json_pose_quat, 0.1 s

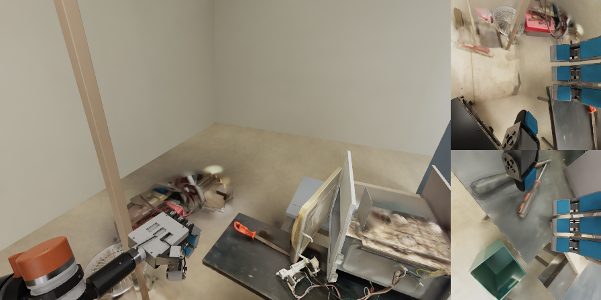R 382 -696 58, 1 3 -100, -98 18 0, 44, tips -99 -61 139, -105 -119 139, -78 -135 136, -51 -150 132. L 534 130 113, 5 9 -99, 100 -2 5, 41, tips -100 64 136, -102 120 137, -74 133 135, -44 142 127. Base. Camera 117 0 675, 90 1 -43, 1 -100 1
{"right": {"position": [0.382, -0.696, 0.058], "rotation": [0.012, -0.641, 0.767, 0.009], "gripper": 0.044, "thumb": [-0.099, -0.061, 0.139], "index": [-0.105, -0.119, 0.139], "middle": [-0.078, -0.135, 0.136], "ring": [-0.051, -0.150, 0.132]}, "left": {"position": [0.534, 0.130, 0.113], "rotation": [0.014, -0.713, -0.699, -0.050], "gripper": 0.041, "thumb": [-0.100, 0.064, 0.136], "index": [-0.102, 0.120, 0.137], "middle": [-0.074, 0.133, 0.135], "ring": [-0.044, 0.142, 0.127]}, "base": [0.000, 0.000, 0.000]}

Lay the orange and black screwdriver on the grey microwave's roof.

{"right": {"position": [0.380, -0.696, 0.056], "rotation": [0.012, -0.644, 0.765, 0.009], "gripper": 0.046, "index": [-0.104, -0.119, 0.139]}, "left": {"thumb": [-0.100, 0.065, 0.136], "middle": [-0.073, 0.133, 0.134], "ring": [-0.043, 0.141, 0.127]}}
